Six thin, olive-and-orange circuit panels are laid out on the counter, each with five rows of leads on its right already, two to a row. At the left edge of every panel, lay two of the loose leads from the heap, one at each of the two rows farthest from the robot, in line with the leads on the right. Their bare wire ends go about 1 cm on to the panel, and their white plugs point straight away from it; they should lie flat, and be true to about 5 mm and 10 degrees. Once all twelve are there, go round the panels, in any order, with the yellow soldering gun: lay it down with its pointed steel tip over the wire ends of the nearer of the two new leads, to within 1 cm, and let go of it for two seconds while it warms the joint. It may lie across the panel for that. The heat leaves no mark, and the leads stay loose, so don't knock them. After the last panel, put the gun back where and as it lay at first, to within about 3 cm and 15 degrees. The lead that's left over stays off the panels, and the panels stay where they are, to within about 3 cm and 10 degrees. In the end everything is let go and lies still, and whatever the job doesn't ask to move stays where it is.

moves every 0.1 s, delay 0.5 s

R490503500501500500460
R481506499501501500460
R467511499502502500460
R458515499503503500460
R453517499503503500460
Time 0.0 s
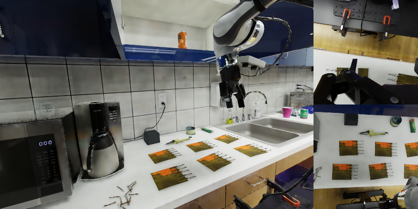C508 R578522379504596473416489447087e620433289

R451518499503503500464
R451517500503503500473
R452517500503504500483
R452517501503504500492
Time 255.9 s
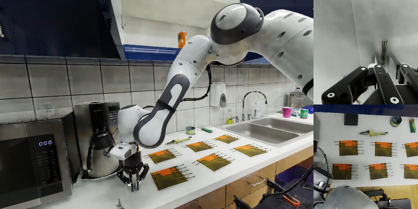C508 R469601374500600500596500529014e559461359

R503503501
R503503501
R503503500
R503503501
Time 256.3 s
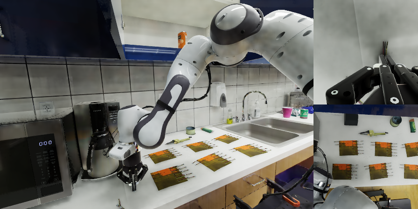C508 R469601374500600500596500528005e559462359

R503498500
R503494500
R503488500
R503482500
R503474500
R504466499
R506469498
R509474497
R511481495498500497495
R512486494498500497495
R512488493497499497495
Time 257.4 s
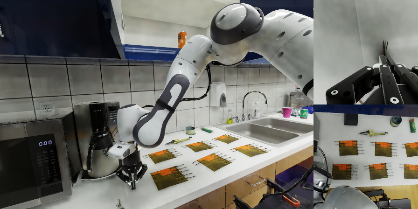C508 R468599375499600501596501528005e559461359

R512488493498499497495
R510488495
R508491497
R506494498
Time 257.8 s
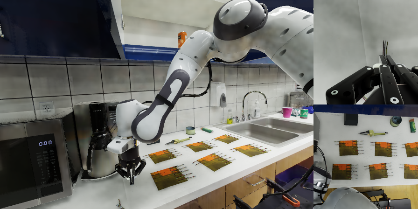C508 R466595376498600502596501527005e560459358

R503498499
hold
R499502500
R498502500
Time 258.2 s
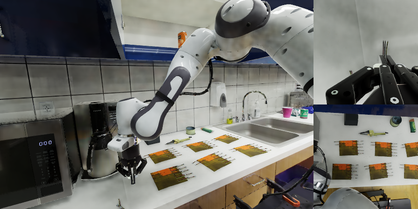C508 R468593375500600500596500527005e562458358

R498502501
R497502501
R497502501
R497502501
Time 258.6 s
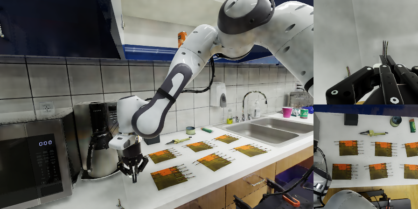C508 R470591374501600500596499528005e563456357

R497502501
R497502501
R500502505499508501495
R502502509499516501495
R504502512500522501495
R504501514501525501495
R503500514501527501495
R503498514502527501495
R502497514502528502495
R503497514502528502495
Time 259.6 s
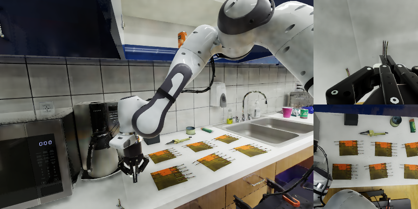C508 R471592375501600499598499520005e563456357

R503496514503527501495
R504495514503527501495
R504495514503527501495
R504495514503528501495
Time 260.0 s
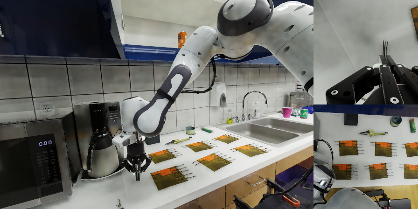C508 R473593379502600498600498495005e563456358

R504496514503528501495
R504496514503528501495
R504497513503527501495
R504498513503527501495
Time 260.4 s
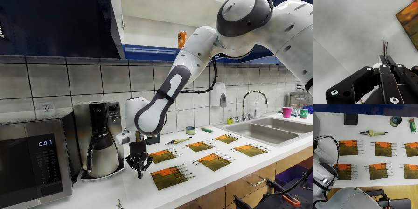C508 R475593383501600497595498469005e563456357

R504499513503527501495
R504500513503528501495
R503501512503528501495
R503503512503528501495
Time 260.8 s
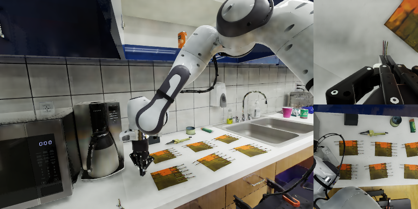C508 R477594387501600497583497445005e563455356

R501505509503526501495
R500506507503524501495
R499507505502520501495
R498508503502514502495
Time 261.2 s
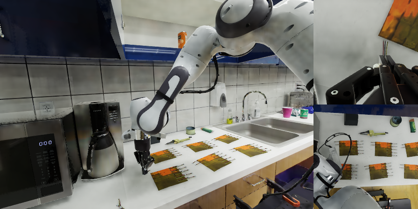C508 R479595390501600497566497425005e562456356

R497510503502509502495
R497512502502506502495
R497510501502505501495
R497508501502503501495
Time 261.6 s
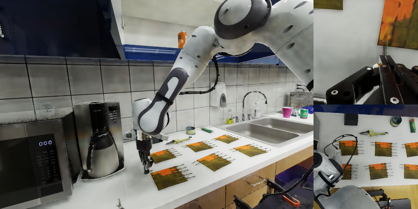C508 R481596393501600498546498411005e561456355

R496504501502503501495
R495502502502502501495
R495501503502502501495
R496501503502502501495
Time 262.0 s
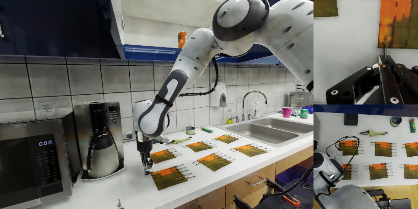C508 R481598393501600498539498408005e561457355

R496501502
R497501502
R498501501
hold
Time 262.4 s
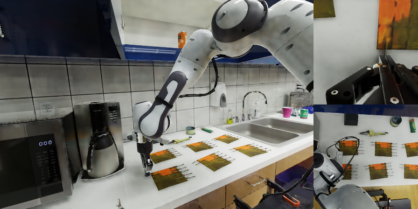C508 R481599393501600498537498407005e560457356

hold
hold
hold
hold
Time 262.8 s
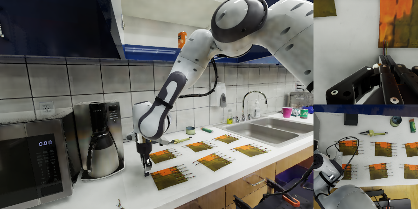C508 R480599393500600499536499407005e559457355

hold
R500500501
R499500502500501500495
R499500502
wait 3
R501500500500500500515
R501500500500500500515
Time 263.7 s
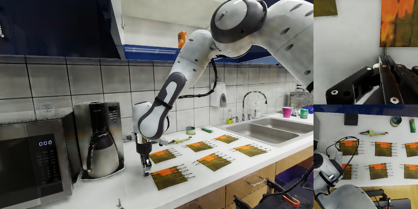C508 R480600394500600500536500407005e559458355

R501500500500500500515
R501500500500500500506
hold
hold
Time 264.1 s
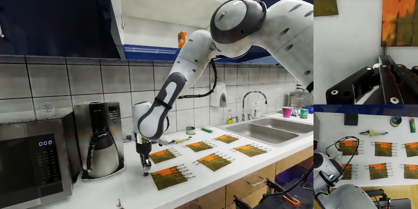C508 R479600394500600500535500406005e559458355

hold
hold
hold
hold
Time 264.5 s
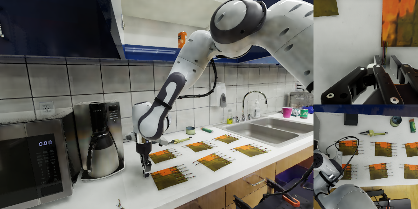C508 R480600394500600500535500406021e559458355

hold
R500492499500497500500
R500485498500494500500
R497480492500486500500
R495476486500480500500
R495477479499475499500
R497480474499473498500
R499485472499472498500
R500488471499472498500
R500490471499472497500
R500491472500472497500
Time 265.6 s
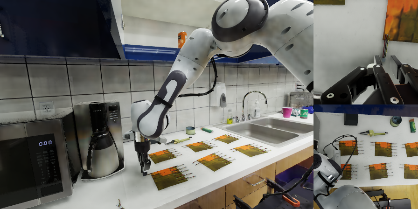C508 R477597393498600501546501411021e560457355

R500492472500472497500
R500492472500472498500
R500493472500472498500
R499493472500472498500
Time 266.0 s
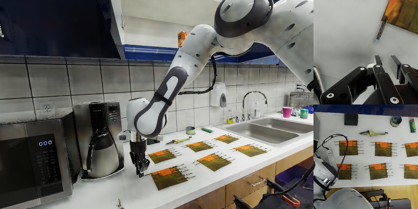C508 R473594386498600500567502426021e560456354

R499493473499472498500
R498494473499472497500
R498495474500472497500
R498496474500472497500
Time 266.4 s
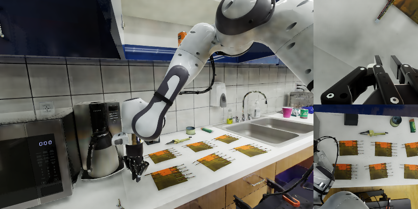C508 R471594379498600500583502444021e560455353

R497497473499472498500
R496498472499471498500
R496499472499471498500
R496500473499472497500
